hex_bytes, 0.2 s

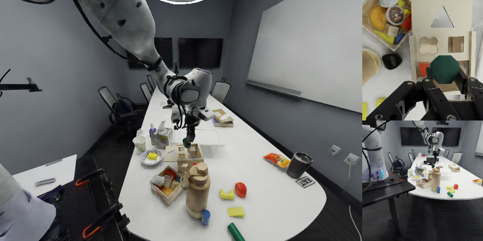R 34 368 485, -14 99 6, 0 -6 100, 38. Camera 597, 0 45 89, 100 1 0

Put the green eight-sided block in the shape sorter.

7778608438177DB7BBFF0
